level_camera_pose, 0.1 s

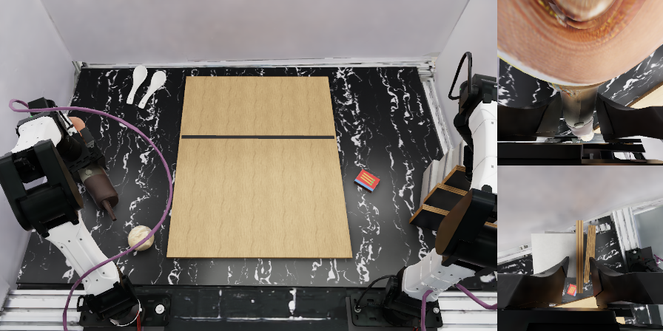R 510 743 422, 67 72 -21, -29 0 -96, 42. L -416 921 536, 3 96 27, 82 -17 54, 62. Camera 953, 0 86 51, 100 0 0
R627686355567572479471500404042 L396730384503596527582483554062

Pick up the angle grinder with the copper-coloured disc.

R627686355567571479471500404042 L397722387492594532565480574021
